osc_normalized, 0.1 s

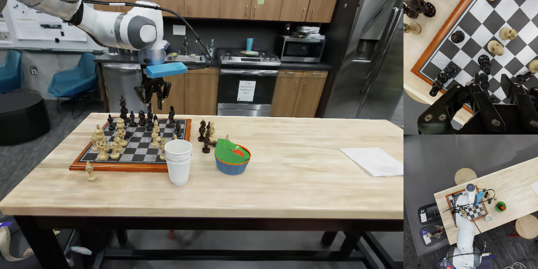R 660 -133 136, 0 0 -100, -79 61 0, 40. Camera -68 -456 467, 85 16 -49, 21 -98 3

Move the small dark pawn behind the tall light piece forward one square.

[-0.004, -0.002, -0.069, 0.000, 0.000, 0.000, 0.09]
